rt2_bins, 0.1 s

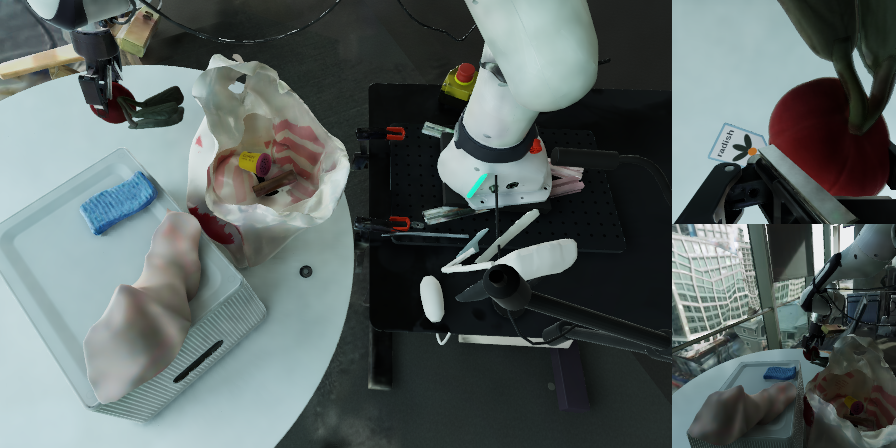R 736 -63 111, 16 26 -95, -9 96 25, 67. Camera 243 514 777, 3 -45 -89, -100 -7 0

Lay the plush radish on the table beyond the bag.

0 129 128 119 128 128 129 179
